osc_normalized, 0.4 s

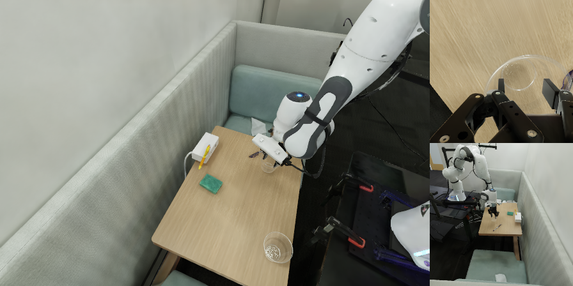R 454 -105 76, 1 0 -100, 96 -27 1, 53. Camera 393 496 787, 33 -58 -75, -84 -54 5

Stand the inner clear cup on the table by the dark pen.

[-0.003, 0.008, -0.082, 0.000, 0.000, 0.000, -0.23]
